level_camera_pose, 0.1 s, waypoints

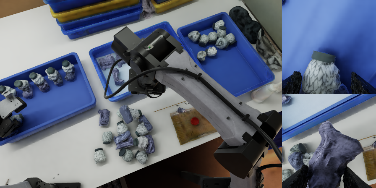R 16 538 215, -1 99 10, 100 2 -4, 43. L -470 660 137, 4 98 17, 78 8 -62, 58. Camera 702, 0 94 35, 100 0 0
R504635304499599510600502496043 L382665284504598517578508438058

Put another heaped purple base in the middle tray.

R504635316497599514600503501037 L383655284502599515581507442060
